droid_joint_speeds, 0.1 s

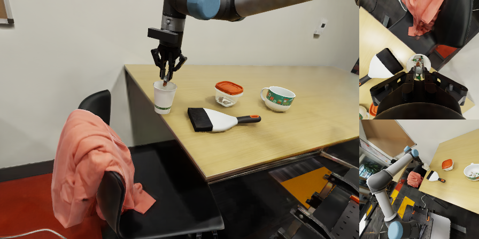R joints -186 -46 67 -111 -90 -123, 770 58 149, 0 0 -100, 89 46 0, 17. Camera 191 536 421, 60 -61 -51, -63 -76 16

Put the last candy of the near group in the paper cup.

[0.00, 0.06, 0.07, -0.12, 0.00, 0.00, 1.00]
